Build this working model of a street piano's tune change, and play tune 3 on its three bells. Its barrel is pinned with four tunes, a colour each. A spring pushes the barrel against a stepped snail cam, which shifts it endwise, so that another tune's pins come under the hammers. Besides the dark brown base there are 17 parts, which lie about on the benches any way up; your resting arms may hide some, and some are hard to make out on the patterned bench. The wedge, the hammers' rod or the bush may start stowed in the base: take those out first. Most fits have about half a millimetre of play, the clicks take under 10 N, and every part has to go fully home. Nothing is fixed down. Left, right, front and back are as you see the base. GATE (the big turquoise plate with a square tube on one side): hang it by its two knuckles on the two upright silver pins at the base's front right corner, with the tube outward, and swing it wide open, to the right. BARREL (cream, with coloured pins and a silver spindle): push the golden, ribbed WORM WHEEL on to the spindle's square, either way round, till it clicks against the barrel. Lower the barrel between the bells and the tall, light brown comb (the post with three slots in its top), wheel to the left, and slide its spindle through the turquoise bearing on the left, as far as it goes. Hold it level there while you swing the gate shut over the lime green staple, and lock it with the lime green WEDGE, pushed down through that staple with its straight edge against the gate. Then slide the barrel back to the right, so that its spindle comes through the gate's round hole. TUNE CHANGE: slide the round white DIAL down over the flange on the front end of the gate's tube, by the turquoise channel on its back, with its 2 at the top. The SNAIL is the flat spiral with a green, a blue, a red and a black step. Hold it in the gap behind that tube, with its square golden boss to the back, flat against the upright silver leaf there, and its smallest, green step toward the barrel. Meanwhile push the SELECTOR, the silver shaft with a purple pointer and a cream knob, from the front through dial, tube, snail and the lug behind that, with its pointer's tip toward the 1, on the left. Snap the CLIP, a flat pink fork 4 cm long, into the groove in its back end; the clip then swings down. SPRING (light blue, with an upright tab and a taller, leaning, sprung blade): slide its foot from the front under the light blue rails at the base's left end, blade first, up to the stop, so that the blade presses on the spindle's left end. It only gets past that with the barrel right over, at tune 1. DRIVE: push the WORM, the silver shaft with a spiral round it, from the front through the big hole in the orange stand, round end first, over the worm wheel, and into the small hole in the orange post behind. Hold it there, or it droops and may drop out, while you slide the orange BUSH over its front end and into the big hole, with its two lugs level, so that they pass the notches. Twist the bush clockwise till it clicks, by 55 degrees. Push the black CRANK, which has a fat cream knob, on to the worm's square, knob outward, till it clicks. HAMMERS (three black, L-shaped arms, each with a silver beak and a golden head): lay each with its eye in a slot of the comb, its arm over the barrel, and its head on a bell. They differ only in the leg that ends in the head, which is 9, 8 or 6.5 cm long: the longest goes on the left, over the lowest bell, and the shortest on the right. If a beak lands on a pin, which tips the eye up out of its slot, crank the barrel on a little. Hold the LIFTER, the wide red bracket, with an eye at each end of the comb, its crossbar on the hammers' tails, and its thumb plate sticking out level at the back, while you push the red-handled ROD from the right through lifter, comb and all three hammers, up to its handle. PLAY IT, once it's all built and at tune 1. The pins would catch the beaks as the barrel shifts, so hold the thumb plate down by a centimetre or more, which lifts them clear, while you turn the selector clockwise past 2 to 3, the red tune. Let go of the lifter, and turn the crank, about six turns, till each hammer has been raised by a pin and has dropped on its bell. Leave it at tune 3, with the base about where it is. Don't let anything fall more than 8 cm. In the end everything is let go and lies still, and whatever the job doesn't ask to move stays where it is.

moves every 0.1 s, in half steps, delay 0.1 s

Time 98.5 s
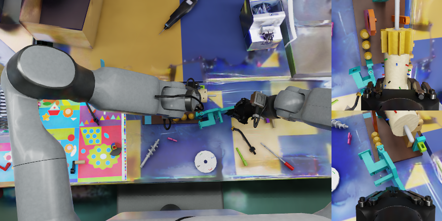C575 R557772318455589511523500597000e624625274 L531750330532590531498468595050e437627298

L502498504
hold
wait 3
L500522500
L500544498502500500490
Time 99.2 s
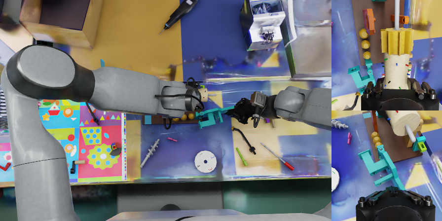C575 R557772318455589511523500597000e624625274 L531750331532589531498468595050e437628298

L496558496
L496558494
L496552500
L496544500e502542500
